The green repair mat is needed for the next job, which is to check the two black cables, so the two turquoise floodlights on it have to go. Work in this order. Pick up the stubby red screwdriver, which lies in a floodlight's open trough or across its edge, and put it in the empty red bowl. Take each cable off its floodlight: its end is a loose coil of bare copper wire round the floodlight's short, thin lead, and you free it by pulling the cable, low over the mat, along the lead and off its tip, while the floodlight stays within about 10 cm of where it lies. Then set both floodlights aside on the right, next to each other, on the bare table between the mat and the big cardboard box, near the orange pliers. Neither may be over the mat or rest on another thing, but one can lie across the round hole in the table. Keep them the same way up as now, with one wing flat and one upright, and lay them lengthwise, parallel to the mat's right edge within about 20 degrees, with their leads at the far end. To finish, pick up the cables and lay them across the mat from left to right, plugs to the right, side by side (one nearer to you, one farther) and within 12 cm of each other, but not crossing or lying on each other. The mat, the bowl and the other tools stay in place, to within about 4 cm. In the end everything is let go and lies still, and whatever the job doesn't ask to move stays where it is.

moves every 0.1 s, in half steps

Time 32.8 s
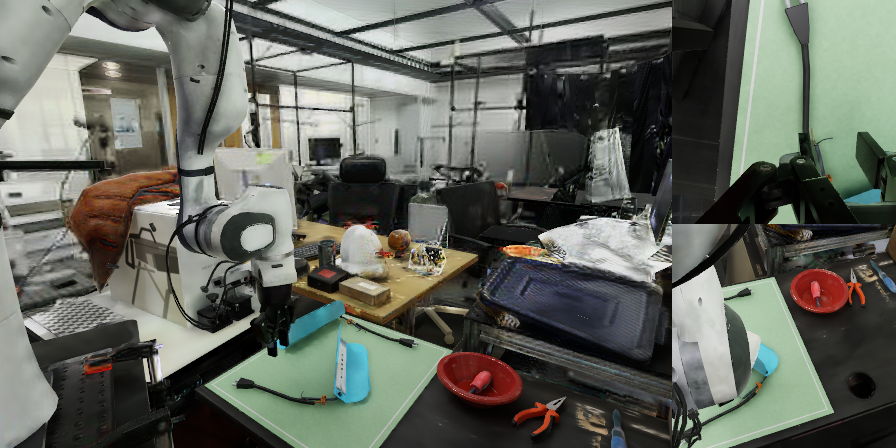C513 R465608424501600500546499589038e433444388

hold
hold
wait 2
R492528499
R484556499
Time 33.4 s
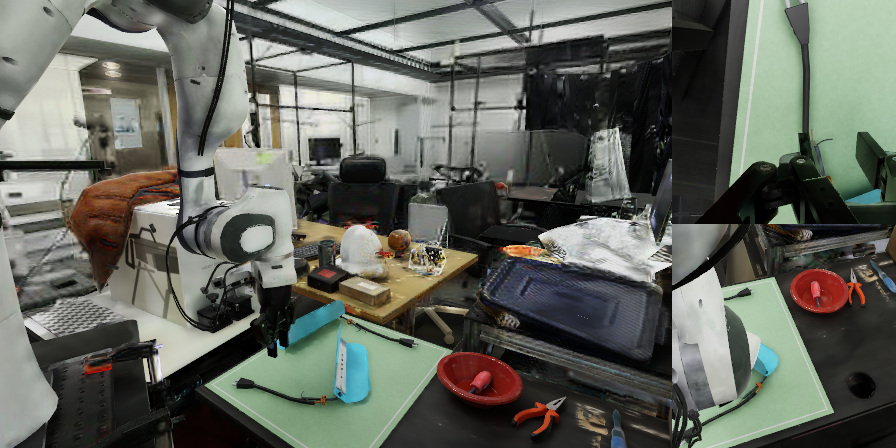C513 R464609424501600500546499589038e434445389

R479574497
R480590499
R484588501
R488580504
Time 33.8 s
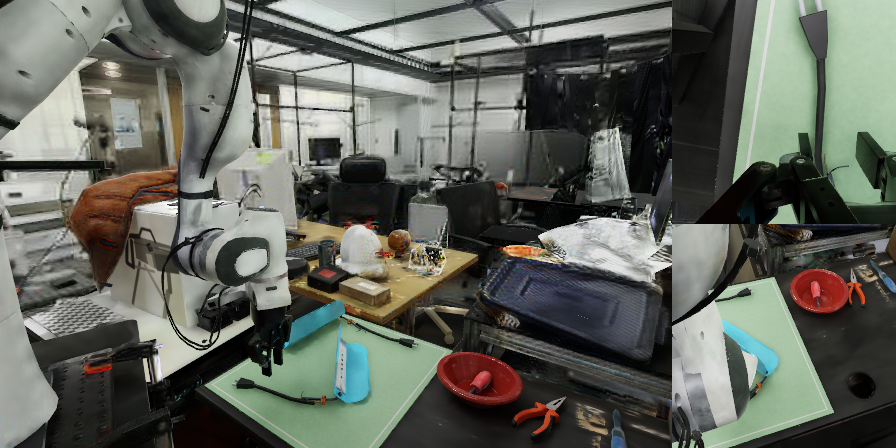C513 R461620423501600500544499590038e437453394

R492568503
R495556505
R499538504
R501530506
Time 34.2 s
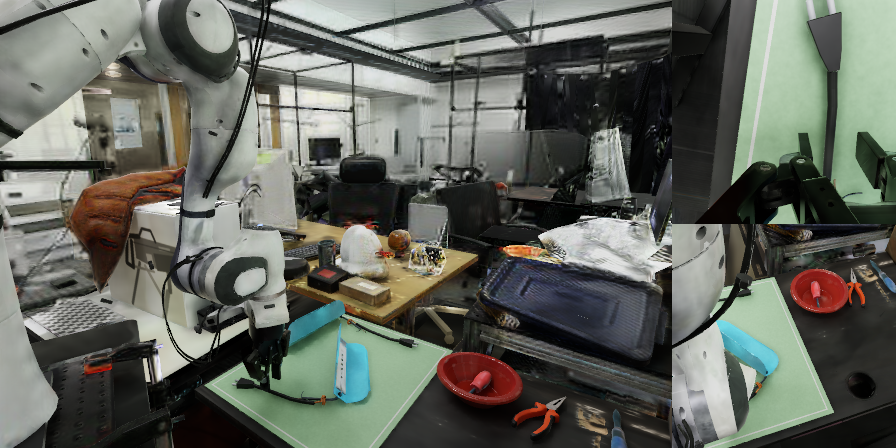C513 R460629423500600500544500590038e439461398

R503524504
R503522504
R500522502
R500522502
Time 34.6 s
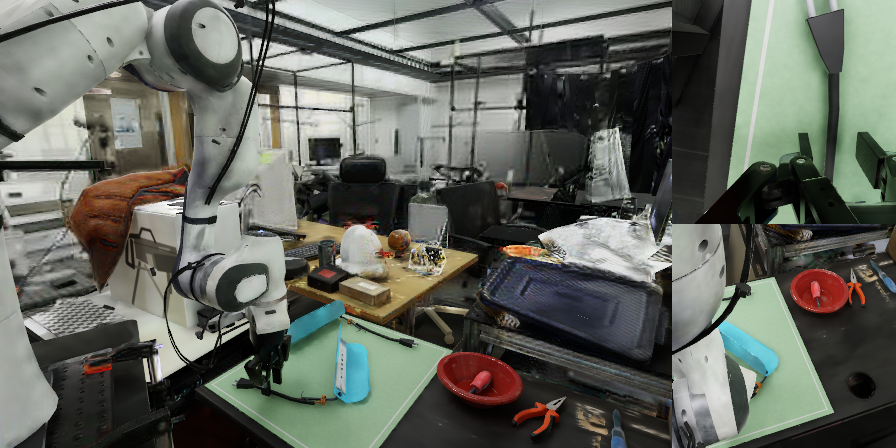C513 R460632423501600500544499590038e440464399

R500522502
R500518502
R500512502
R500506502
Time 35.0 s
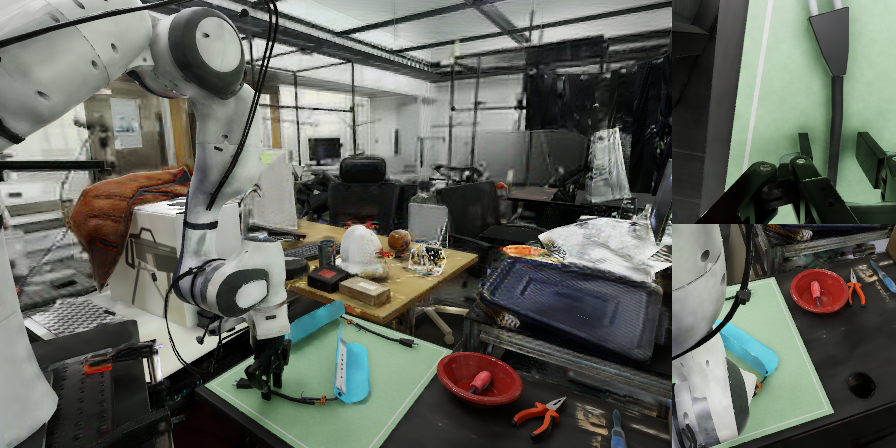C513 R460634423501600500544499590038e440466400

hold
hold
hold
hold
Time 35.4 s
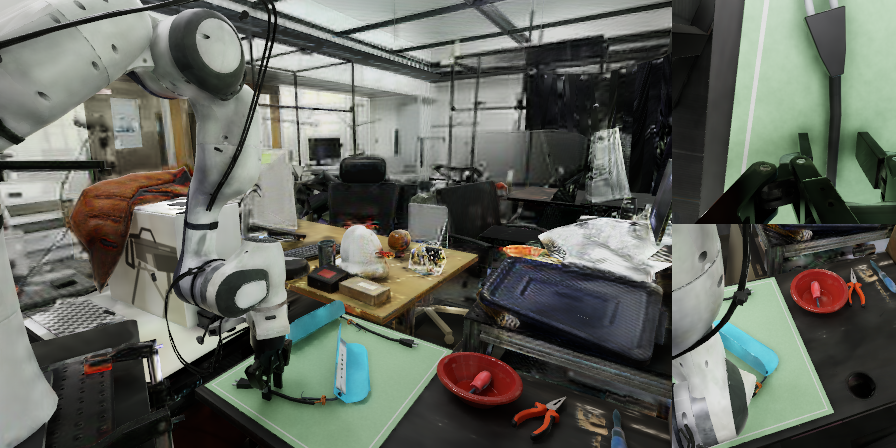C513 R460634424501600500546499589038e440467400

hold
hold
hold
hold
R498500500500500500462
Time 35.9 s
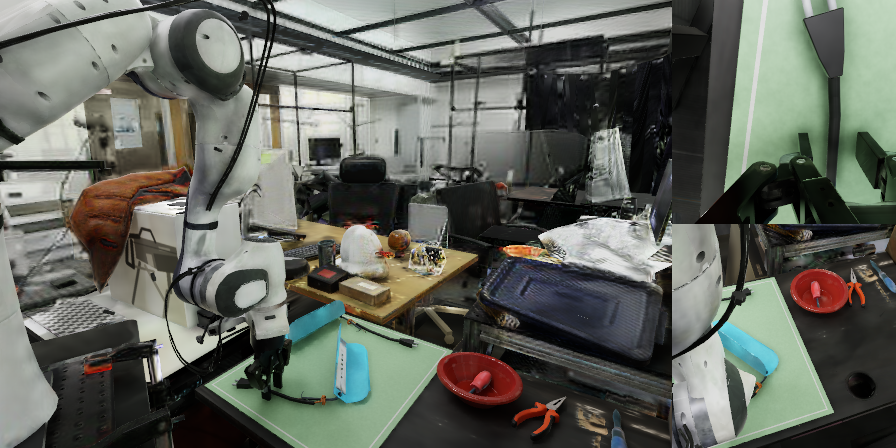C513 R460634424501600500546499589037e440467400

R498500500500500500462
R498500500500500500465
R498500500500500500476
R498500500500500500486
